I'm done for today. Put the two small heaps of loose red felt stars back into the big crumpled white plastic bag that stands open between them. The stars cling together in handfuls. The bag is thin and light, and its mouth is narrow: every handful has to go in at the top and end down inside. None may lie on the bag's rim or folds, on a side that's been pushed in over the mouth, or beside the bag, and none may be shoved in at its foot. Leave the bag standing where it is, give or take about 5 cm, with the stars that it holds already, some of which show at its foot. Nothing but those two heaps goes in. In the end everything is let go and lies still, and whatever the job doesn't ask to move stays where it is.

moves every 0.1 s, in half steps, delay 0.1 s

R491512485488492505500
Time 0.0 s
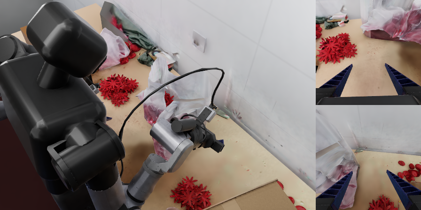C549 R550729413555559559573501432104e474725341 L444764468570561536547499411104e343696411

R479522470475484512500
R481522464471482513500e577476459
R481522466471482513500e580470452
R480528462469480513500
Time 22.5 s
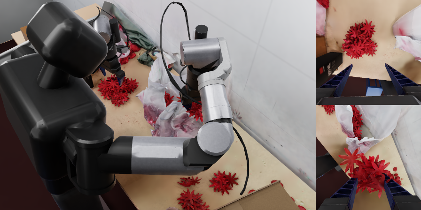C549 R534704421503598518598494517061e531655352 L448751503505600503576498435104e386697489

R465486618510484497490 L499500508497496506500
R469494619510484495490 Le493474513
R471496619510482495490e465476584 Le488466517
R475526601506486497490e470490567 L496500504
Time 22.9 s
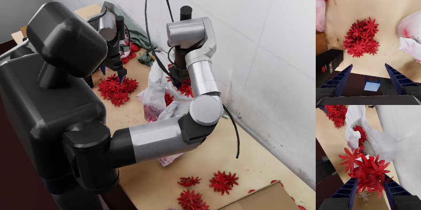C549 R527701446503596526595489530061e527652370 L448751505500600499578499438104e389691493

R485554582504492498490
R494580549
R500590526 Le488458519
R505598514 Le488450521
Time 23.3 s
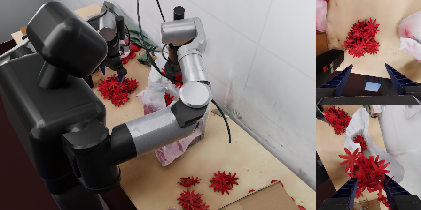C549 R524712461502595530593487535061e522654380 L448751505500600499578499438104e388689494

R501598514 L496500504
R503598512
R503596510 Le493464513
R503596510 Le491458515
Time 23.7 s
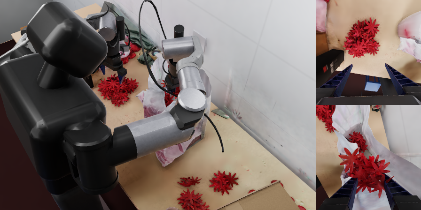C549 R525731465502595530593487535061e520664382 L448751505500600499578499437104e387684496

R501600510 L496498502
R501604508498500500460
R503598510498502500460e468556519
R505596510498502500474e462554524 Le497470508
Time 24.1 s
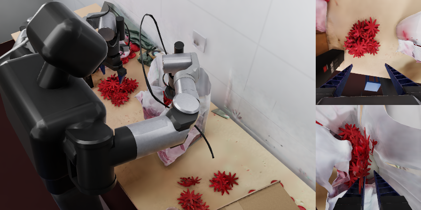C549 R525750468503596529593487535019e516673385 L448751505500600499578500438104e387680497

R500500500500500500489 L500500500
R500500500 L500500500
R499506512 L502500496
R492524499
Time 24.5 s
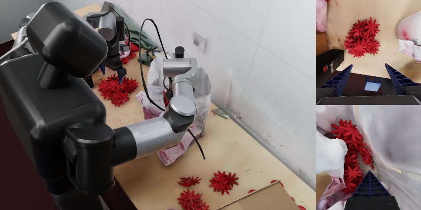C549 R525756469503595530593486535000e513677387 L448751505500600499578500438104e386678498

R504502498
Le500506498
Le500506498
hold
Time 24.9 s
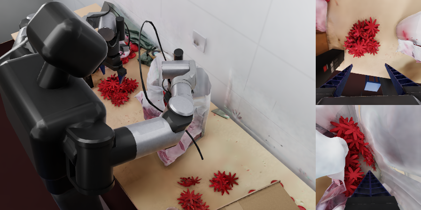C549 R525757469503596529593487535000e512678387 L448751505500600500578500438104e386678498

hold
hold
hold
hold
hold
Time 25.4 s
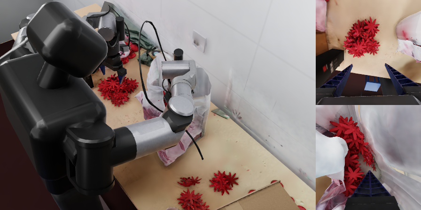C549 R525757469503596529593486535000e512678387 L448751505500600499578500438104e386678498

hold
L489508515
L480512528
L477512532
L486506517
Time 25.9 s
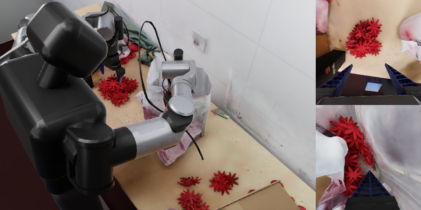C549 R525758469503596529593486535000e512678387 L446752508500600499578500437104e385678498

L489504513e490484503
L489504515e490482503
L488506519
L489506513
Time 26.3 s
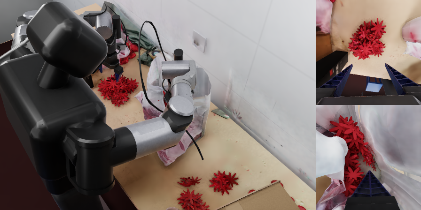C549 R525758469503596529593486535000e512678387 L443753511500600499578499437104e383676498

L489504511
L491504509
L493504511
L493504511
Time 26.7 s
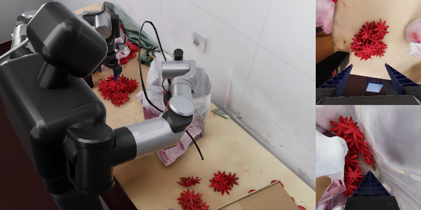C549 R525758469503596529593486535000e512678387 L442754513500600499578500437104e382675498

L495502509
L496500504
hold
hold
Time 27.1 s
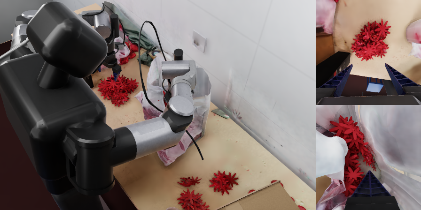C549 R525758469503596529593486535000e512678387 L441755514500600499578500437104e382675498

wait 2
R500500500500500502540 L501508506500518498500
R500500500500500502540 L501518508500536498500
R500500500500500502540 L499522508500542500500
R500500502500500502533 L501522506500542502500
R500478498500500500520 L505522508500542500500
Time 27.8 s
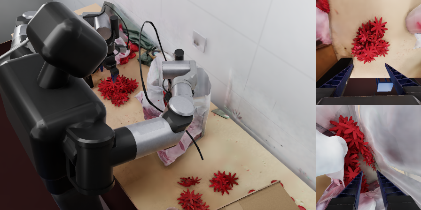C549 R525758469503596529593487535050e513677387 L441758515501600499559499420104e383676498

R495456494500500500508 L505522506500542500500
R497428490 L503524506500538500500
R497416486 L502528504500534500500
R497402486 L500538504500518500500
